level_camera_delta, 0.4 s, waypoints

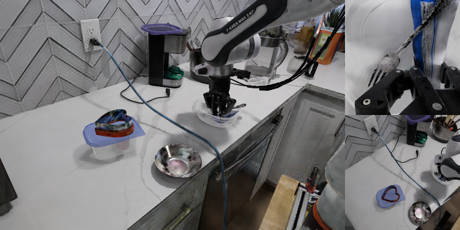R 197 450 713, 10 98 -14, 61 -17 -77, 28. Camera 470, 3 53 85, 100 -5 0

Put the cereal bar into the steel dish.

R500471493478500529472
